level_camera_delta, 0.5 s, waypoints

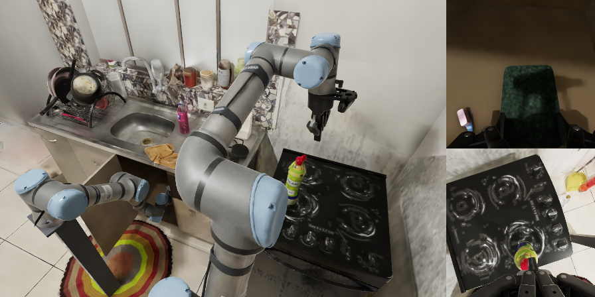R 317 542 671, 13 98 -12, -65 -1 -76, 0. L -362 1594 1216, 14 80 59, 97 0 -23, 66. Camera 1628, 0 66 75, 100 0 0

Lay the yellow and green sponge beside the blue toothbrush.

R500500500500500500500 L500507501500500500459
